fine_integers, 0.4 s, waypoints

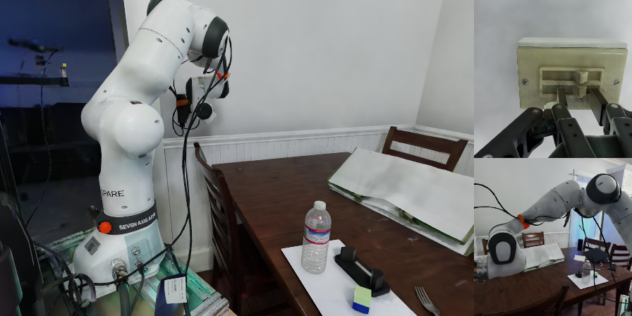R 607 557 371, 51 86 0, 0 0 100, 31. Camera -198 -549 497, 68 67 -30, 70 -71 0
60660,55652,37148,5236,19233,19226,3088

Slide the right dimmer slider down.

60360,55558,37369,5194,19274,19232,3134
